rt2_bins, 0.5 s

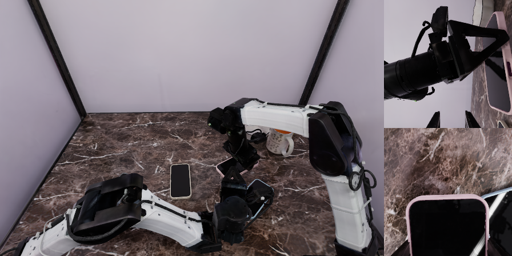R 332 -186 82, 14 -28 -95, -86 -50 2, 75. L 228 -128 145, 99 -17 1, 0 -1 -100, 26. Camera -174 -5 666, 77 0 -64, -1 -100 -1

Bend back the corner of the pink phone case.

0 123 123 129 128 128 118 104 129 128 127 127 128 128 187
